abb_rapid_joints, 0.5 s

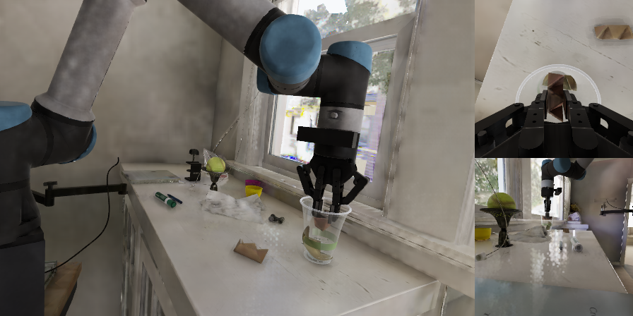R joints -235 -67 100 -124 -89 116, 452 -410 98, 1 0 -100, -16 99 0, 19. Camera -32 -631 248, 71 69 -13, 70 -70 11
MoveAbsJ [-235.1,-66.7,100.3,-123.6,-89.2,115.5], vmax, fine, tool0;
g_MoveTo 19.1;

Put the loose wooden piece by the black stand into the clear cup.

MoveAbsJ [-235.2,-66.8,100.8,-124.2,-88.9,115.4], vmax, fine, tool0;
g_MoveTo 34.1;
